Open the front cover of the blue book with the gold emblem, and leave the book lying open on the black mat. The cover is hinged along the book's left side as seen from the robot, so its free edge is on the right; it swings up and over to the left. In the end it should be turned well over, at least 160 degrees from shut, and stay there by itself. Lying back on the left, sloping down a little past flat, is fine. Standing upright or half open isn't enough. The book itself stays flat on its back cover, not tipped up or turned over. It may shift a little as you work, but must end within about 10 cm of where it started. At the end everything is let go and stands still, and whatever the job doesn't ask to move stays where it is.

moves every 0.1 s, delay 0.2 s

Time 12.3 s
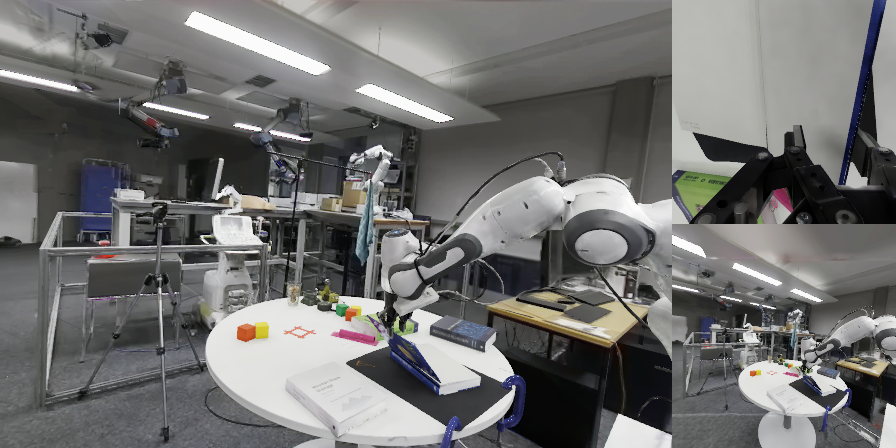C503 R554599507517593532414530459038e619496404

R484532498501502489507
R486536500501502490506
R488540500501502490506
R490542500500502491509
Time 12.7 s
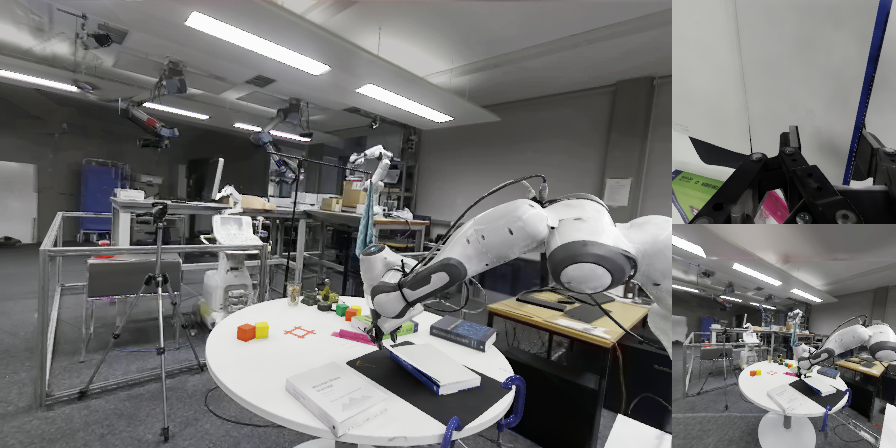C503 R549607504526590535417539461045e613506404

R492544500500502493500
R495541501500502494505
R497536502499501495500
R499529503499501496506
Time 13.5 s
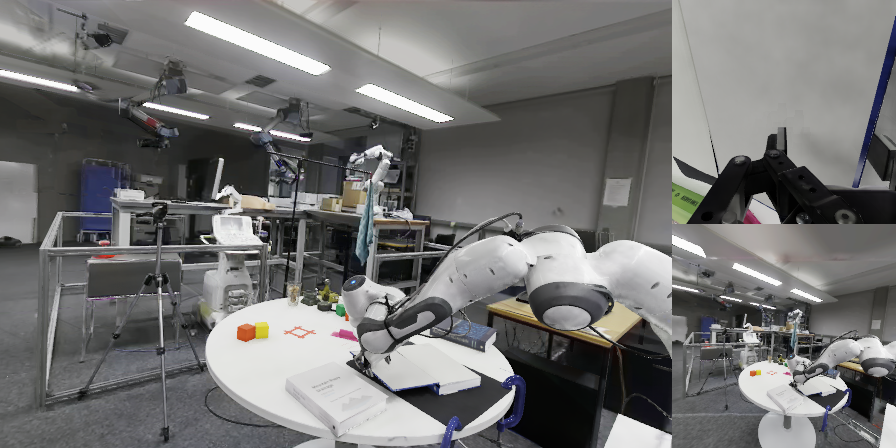C503 R544627504534586538421548463063e606523407

R501504501497501498513
R497497498497501498511
R494492495497501498500
R493474493497501498500
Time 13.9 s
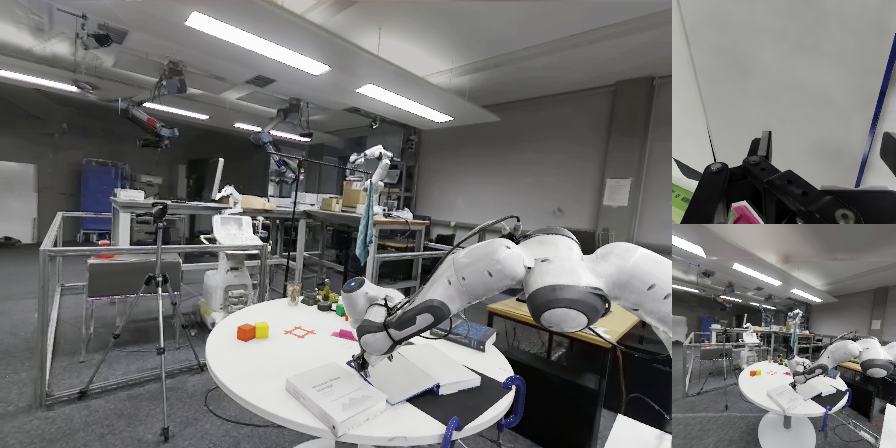C503 R544628505534586539420548463085e606524408

R494458492497502498500
R497440492496502498500
R501429492496502498500
R504446491496502498500
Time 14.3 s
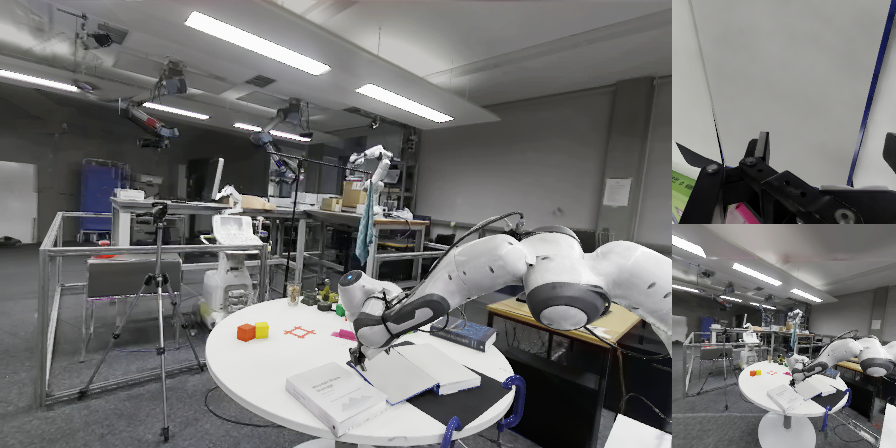C503 R541621505534585540421549463087e607522408

R506468489495501498500
R507490489495500497500
R508502490496500496500
R508506490496500496500
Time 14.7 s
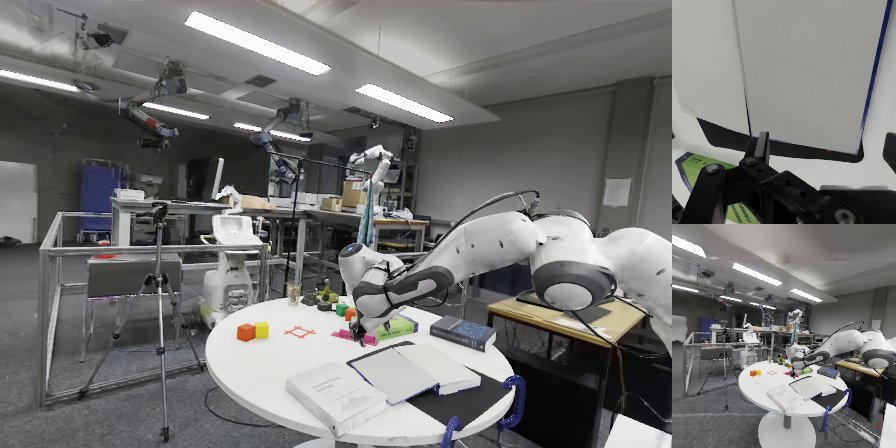C503 R540604506533586539419547465087e609515408

R508506490496499496500
R505504492497499497500
R503502495498499498500
R501500498
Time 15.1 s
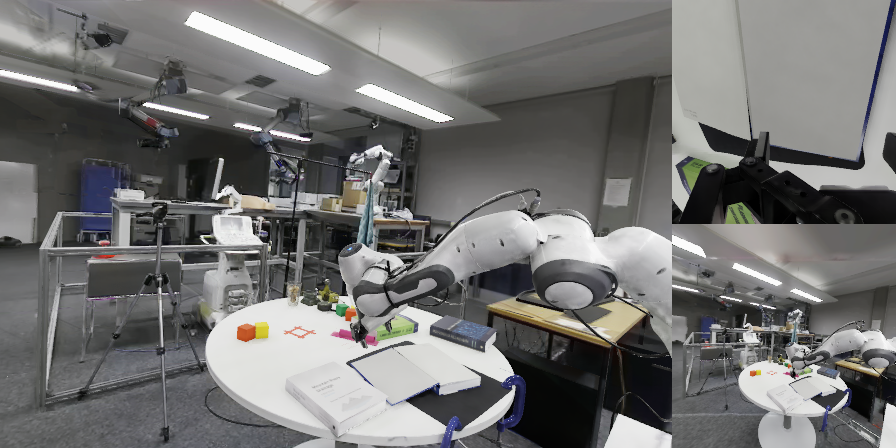C503 R541604504535586537420548464087e609514408

hold
hold
hold
hold
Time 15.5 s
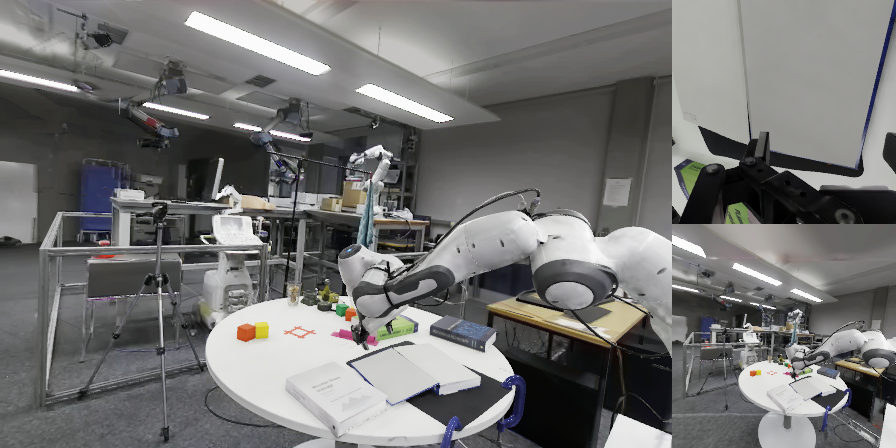C503 R542605503536586536421549463087e609514408

hold
hold
hold
hold
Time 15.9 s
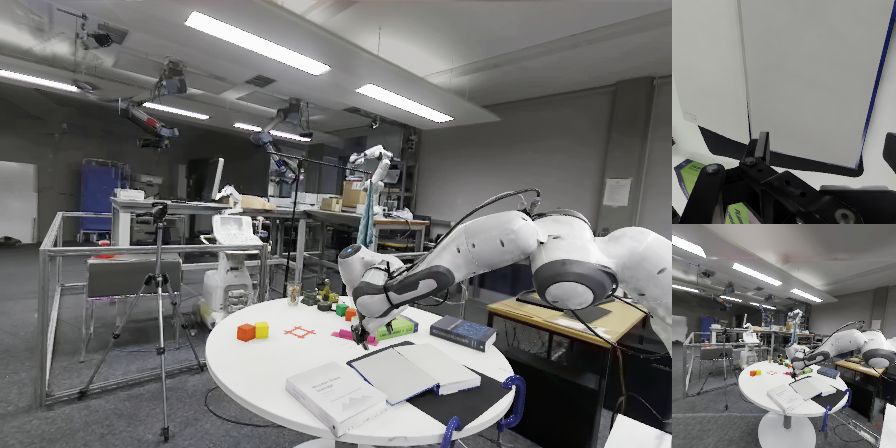C503 R542605503536586536421549463087e609514408

hold
hold
hold
hold
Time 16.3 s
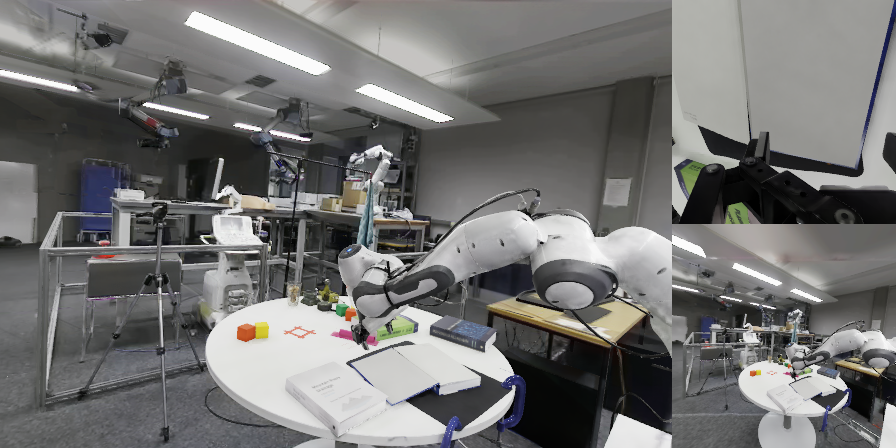C503 R542605503536586536421549463087e609514408

hold
hold
hold
hold
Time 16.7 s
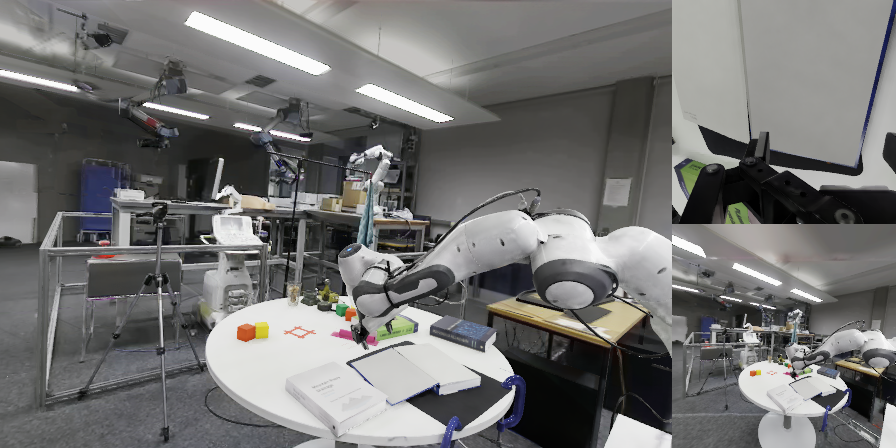C503 R542605503536586536421549463087e609514408

done
